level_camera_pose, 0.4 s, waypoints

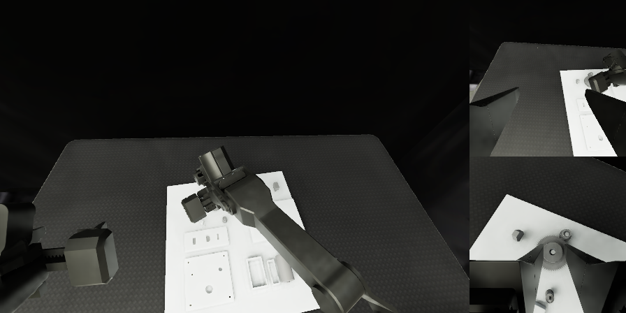R -44 538 288, -30 83 47, 83 -1 55, 27. L -237 326 107, -7 66 75, 100 -1 9, 86. Camera 602, 2 79 62, 100 -3 0
R489635322470583547583499555027 L441581277493566575600499509086

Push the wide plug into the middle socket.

R524635332486589544596500530027
